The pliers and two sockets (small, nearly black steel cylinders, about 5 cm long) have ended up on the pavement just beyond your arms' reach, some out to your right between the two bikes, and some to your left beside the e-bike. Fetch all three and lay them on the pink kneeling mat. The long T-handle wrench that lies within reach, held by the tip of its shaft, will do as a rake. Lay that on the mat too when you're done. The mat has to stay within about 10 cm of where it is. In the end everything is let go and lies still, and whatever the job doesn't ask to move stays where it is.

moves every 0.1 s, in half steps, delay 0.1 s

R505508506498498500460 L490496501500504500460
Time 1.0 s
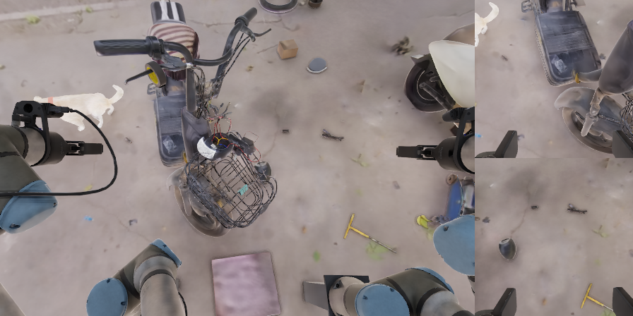C564 R617642331503588548600499494087 L396644335504589546600498496087

R511516513496496500460 L482492504500506500460
R514522519494494499460 L473488506500508500460
R511518513494496499461 L482492504500506500460
R511516513494494499478 L480492504500508500476
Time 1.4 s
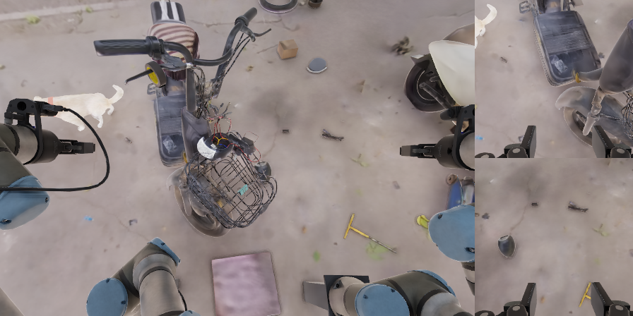C564 R619645333503589545600499497050 L393643336505589546600498492051

R513516515494494499484 L480490504500508502484
R516520519494494499500 L473488506500508502500
R514520519494494501500 L473488506500508500500
R514518519494494501500 L473488506500508500500
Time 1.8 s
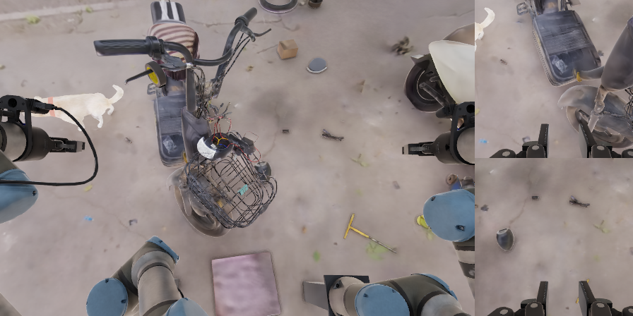C564 R621649336501591542600498500031 L389641337507589546599499487031

R514520519494494499500 L473488506500510500500
R511512515 L484492503500506502500
R511512513496496500500 L482492504500506500500
R513514515496494502500 L480490504500506500500
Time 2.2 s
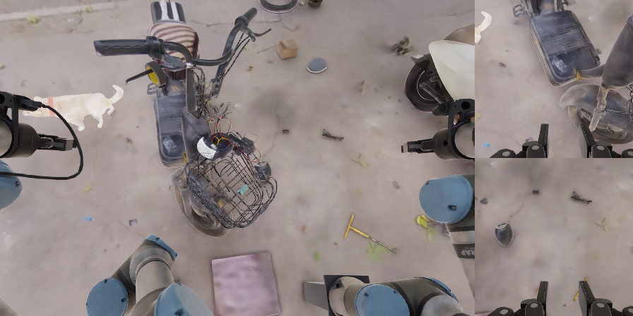C564 R624652339500592539600498504031 L385640337509589545598499482031

R514520519494492501500 L471488506500510500500
R514520519494494499500 L471488506500510500500
R514520519494494499500 L471488506500510500500
R516520519494494499500 L471488506500510500500
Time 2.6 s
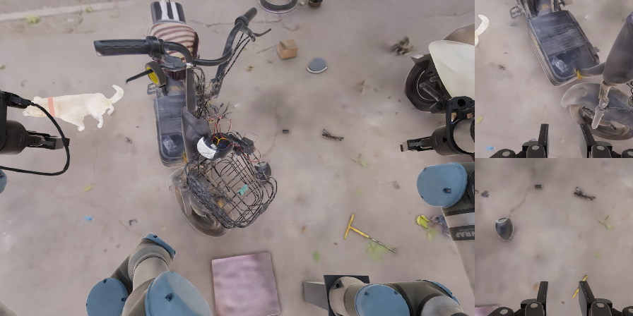C564 R627656342499594534600499508031 L380637338512589544597499476031

R515518517494494499500 L475490506500508502500
R513516517494494499500 L477490506500508502500
R513516515494494499500 L478490504500508502500
R513516515496496500500 L478490504500508500500
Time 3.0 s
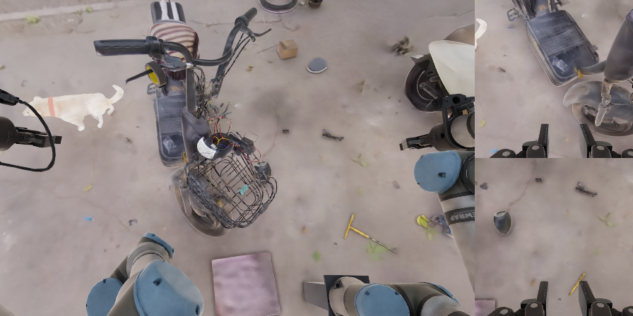C564 R629660345498595531599499512031 L376636339513589543596499472031

R511514515496496500500 L480490504502506500500
R511514515496496500500 L482490504502506500500
R509512513496496502500 L484492503
R509512511496496502500 L486494503500506500500
